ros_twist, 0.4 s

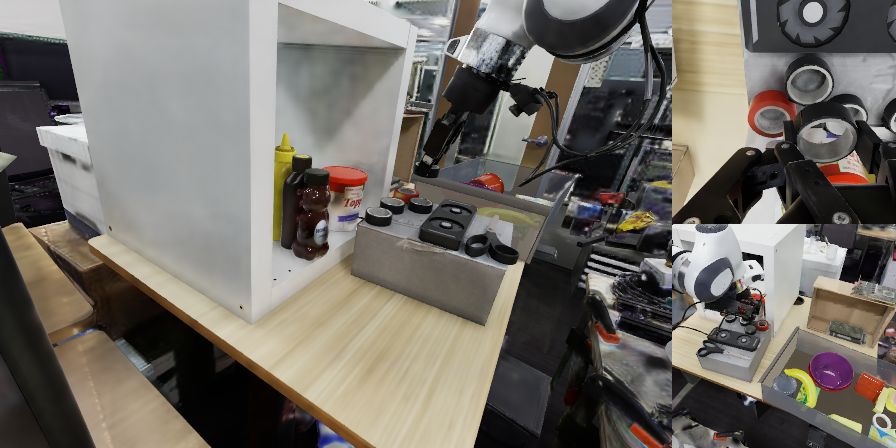R 475 3 185, 31 1 -95, -6 100 -1, 46. Camera 310 588 313, 46 -79 -40, -84 -54 10

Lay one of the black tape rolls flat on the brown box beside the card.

twist: {linear: {x: 0.020, y: -0.117, z: 0.036}, angular: {x: 0.01, y: -0.01, z: 0.00}}
gripper: {position: 0.006}
